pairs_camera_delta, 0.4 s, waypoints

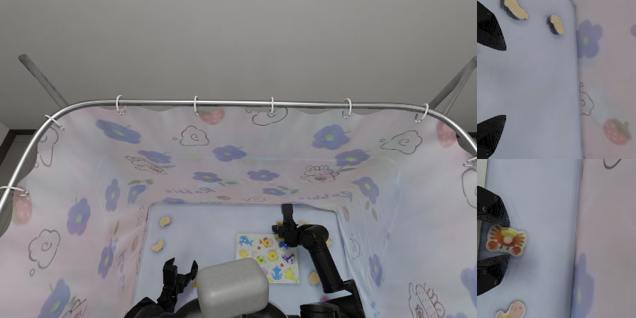R 215 345 1317, -3 11 99, 100 -6 3, 42. L -247 459 1183, 9 -35 93, 99 10 -6, 88. Camera 1343, 0 -49 -87

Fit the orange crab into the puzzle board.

R: position x=-1 y=+0 z=+2 rotation rx=+0.0 ry=+0.3 rz=-0.2 grip=-42 | L: position x=+0 y=+0 z=+0
